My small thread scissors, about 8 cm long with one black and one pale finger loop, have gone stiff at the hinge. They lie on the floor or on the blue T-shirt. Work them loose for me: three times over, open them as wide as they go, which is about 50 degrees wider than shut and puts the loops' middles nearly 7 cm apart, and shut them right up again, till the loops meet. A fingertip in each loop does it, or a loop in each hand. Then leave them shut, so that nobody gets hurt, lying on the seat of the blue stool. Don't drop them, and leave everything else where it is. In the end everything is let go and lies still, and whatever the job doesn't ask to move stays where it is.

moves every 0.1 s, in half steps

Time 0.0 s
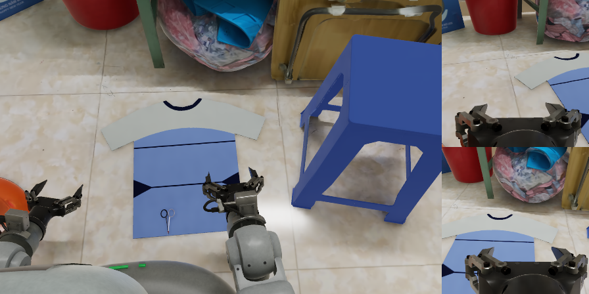C564 R503737348485559579599503517097e533680200 L397760347509556582599502488097e378683202

R496504499498492498500
R492506499497484494500
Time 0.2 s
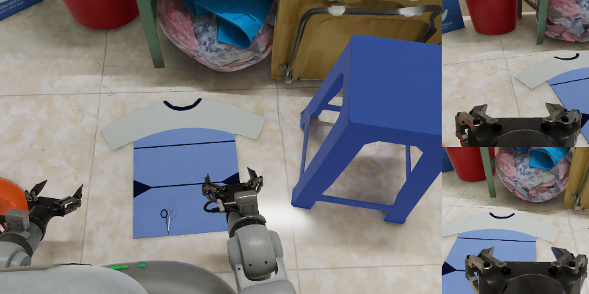C564 R502737348483560578598502520097e535680201 L397760347509556582599502488097e378683202

R490510499495474491500
R484514498492466487500e592482550
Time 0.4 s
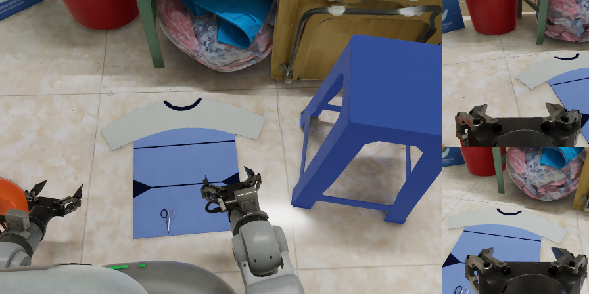C564 R501738348478561576596501527097e539679203 L397760347509556582599502488097e378683202

R486514498492464485493e599476559
R485516496492462485493
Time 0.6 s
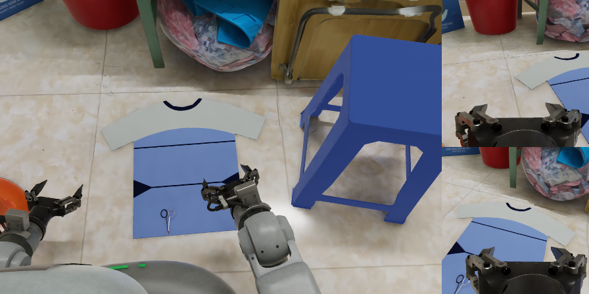C564 R498740347470565569591497542094e551677211 L397760347509556582599502488097e378683202

R485518496492464485491
R487518496492464485495
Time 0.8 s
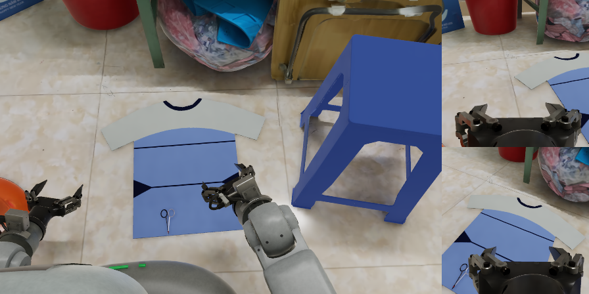C564 R496741347464569563584494554089e558674217 L397760347509556582599502488097e378683202

R485516496492464485494e571468575
R490518497492464485500e568464581
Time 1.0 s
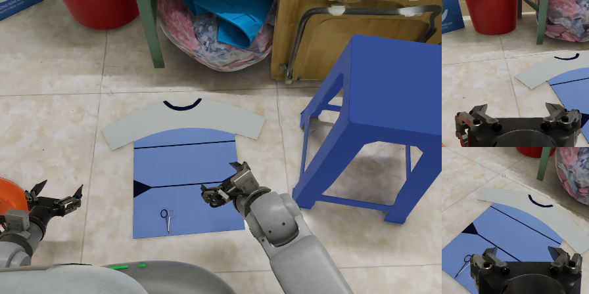C564 R494743347460572557576492564086e564672224 L397760347509556582599502488097e378683202

R487518494492462485494
R489520493492464485500
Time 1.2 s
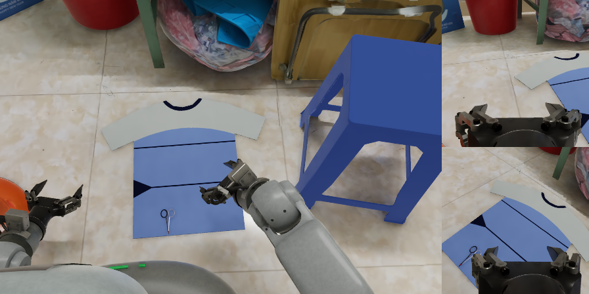C564 R492744346456576549566491574083e569669232 L397760347509556582599502488097e378683202

R489520493492464485494
R489520493490464485500
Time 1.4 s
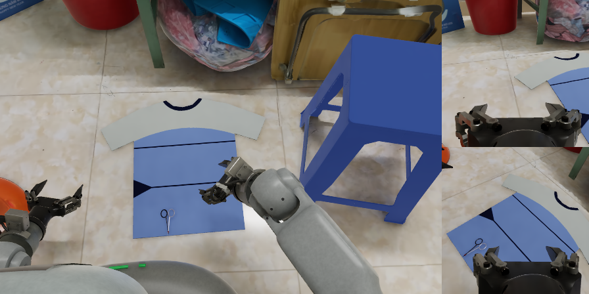C564 R490746345454579540555490583080e572667240 L397760347509556582599502488097e378683202

R489518495490464485495
R487518496492464487500
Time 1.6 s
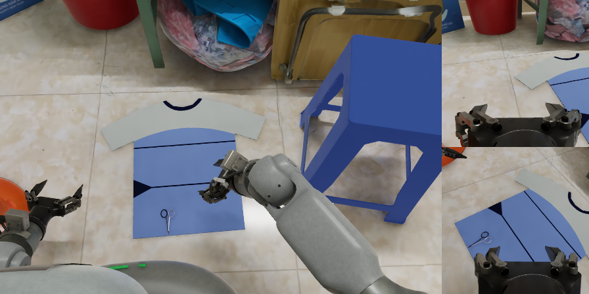C564 R489747345453583531543491590077e573665248 L397760347509556582599502488097e378683202

R487520494492464487494
R487522494492466485500
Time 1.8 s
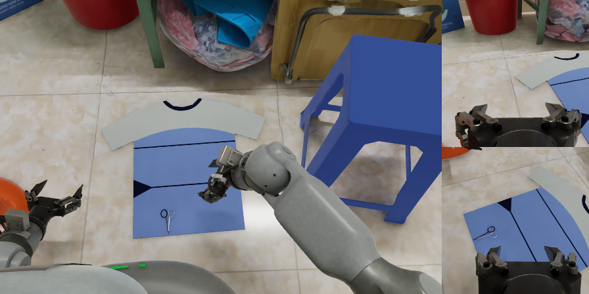C564 R487749345453585525534491594075e573664253 L397760347509556582599502488097e378683202

R487518496492466487494
R481518493490464489500
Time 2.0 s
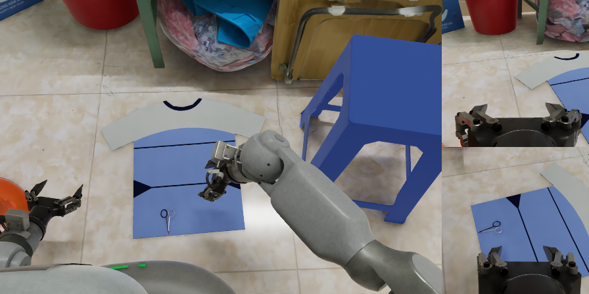C564 R486750344455588514518493598071e572664262 L397760347509556582599502488097e378683202

R483518494490464487495
R481518497492464487500
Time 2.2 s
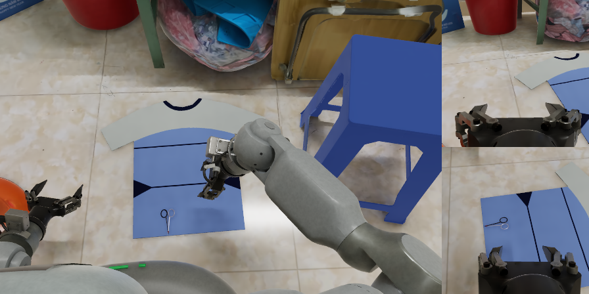C564 R485752344458591506504496600068e569663269 L397760347509556582599502488097e378683202

R479518495492464487494
R479518495492466487500
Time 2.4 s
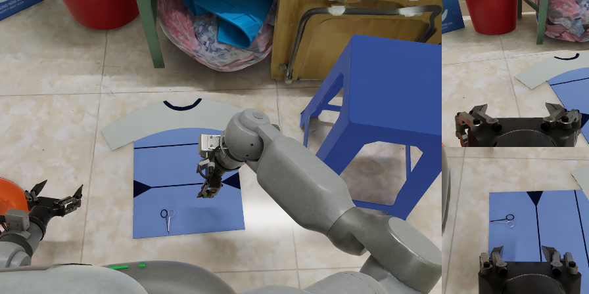C564 R483754343462593498491498600065e566663275 L397760347509556582599502488097e378683202

R475520495499464490493
R473522496505464493495
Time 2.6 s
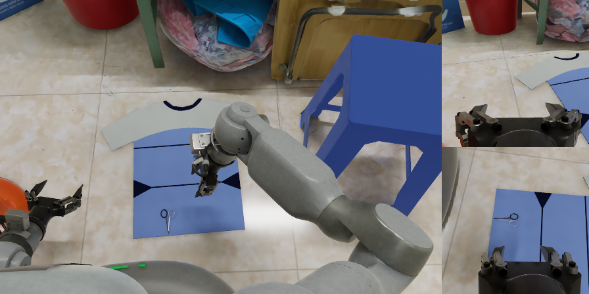C564 R481755343466594494478498598061e563663280 L397760347509556582599502488097e378683202

R475522491507464495493
R473520494507462495495
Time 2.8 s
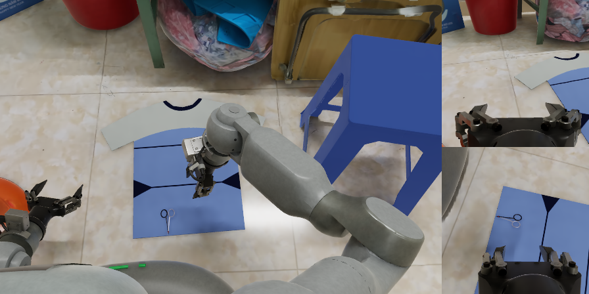C564 R478758342469595492465496594058e561664283 L397760347509556582599502488097e378683202

R475520493507462493493
R473520494507462493495
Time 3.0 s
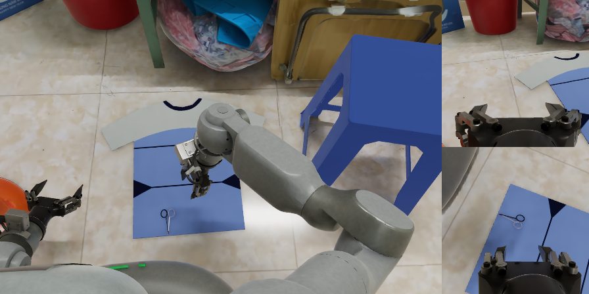C564 R476760342472596491452494588054e558664286 L397760347509556582599502488097e378683202

R473520494507462493492e473492538
R473520496507464493494e473490538
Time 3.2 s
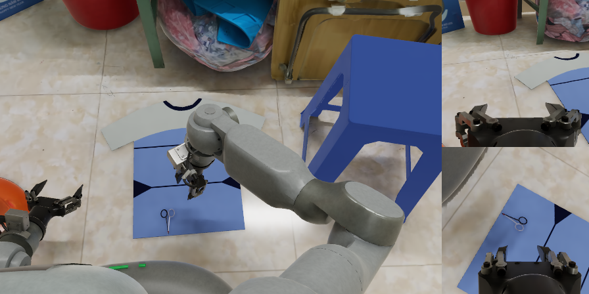C564 R473761342476596490441493580050e555663290 L397760347509556582599502488097e378683202

R477520495507464493493
R475520493507462493495
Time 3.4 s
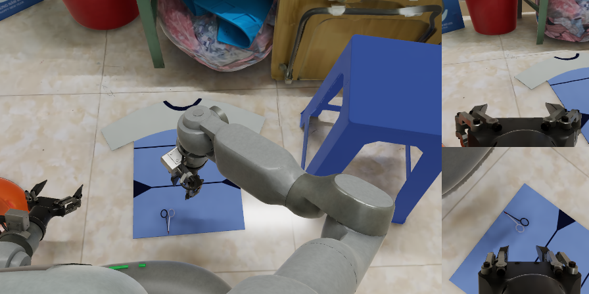C564 R471764341479597490430493571046e552663293 L397760347509556582599502488097e378683202

R475520495507462493493
R473518494507462493495
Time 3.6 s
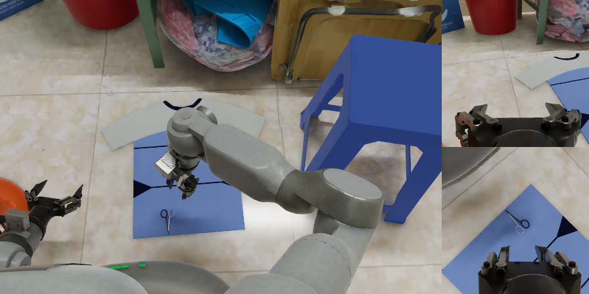C564 R469765341483598490421492560042e549663295 L397760347509556582599502488097e378683202

R475520493507464493493
R473518496507462495494
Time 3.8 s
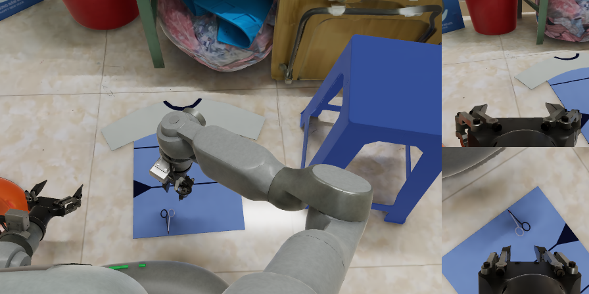C564 R466767340487599491413493549038e546663298 L397760347509556582599502488097e378683202

R475520495507462495492
R475520495509464493495
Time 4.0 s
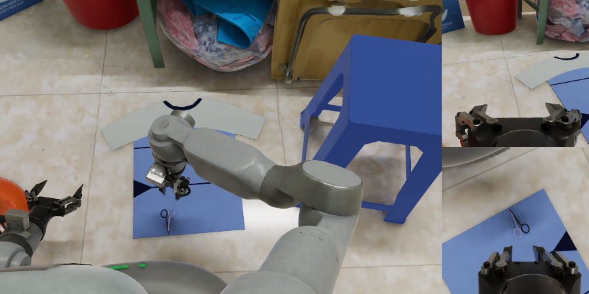C564 R464770340490599492407494536034e543663300 L397760347509556582599502488097e378683202

R479522495509464493493e467494525
R479522497507462495495e469492525
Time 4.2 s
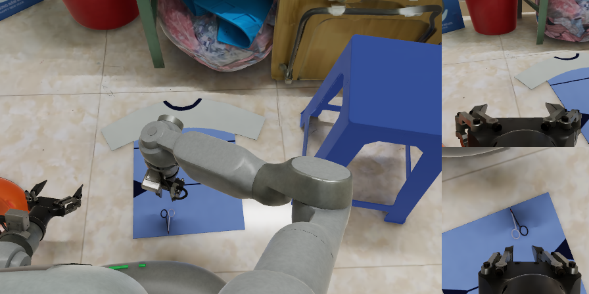C564 R462772340493600494403494523030e540663302 L397760347509556582599502488097e378683202

R490526499507462493492
R490528497507462493495
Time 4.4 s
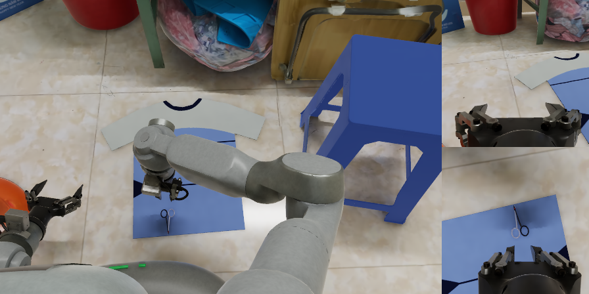C564 R461774340496600496401496509026e537662303 L397760347509556582599502488097e378683202

R492526497507466493493
R494522499505472493495
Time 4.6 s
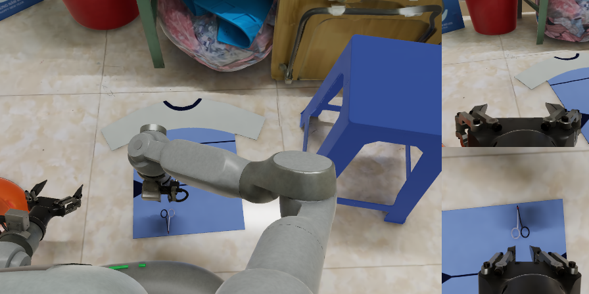C564 R460777339498600498400498498022e535662304 L397760347509556582599502488097e378683202

R496518499505478495500
R496510503504488497500
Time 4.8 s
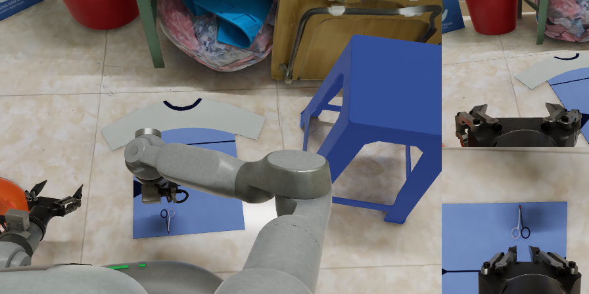C564 R459779339500600500400500491021e533662305 L397760347509556582599502488097e378683202

R500510500
R501512504
